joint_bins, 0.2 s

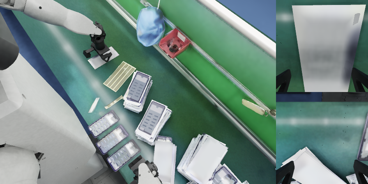R joints -32 -72 86 129 61 21 62, 232 -237 90, 0 0 -100, -5 100 0, 89. L joints 45 73 -87 -93 -67 -44 31, 417 454 32, -2 0 -100, -4 100 0, 89. Camera 202 -232 940, 25 35 -90, 82 -58 0

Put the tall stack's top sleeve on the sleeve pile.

128 128 128 128 128 128 128 255 133 131 133 106 154 131 160 255
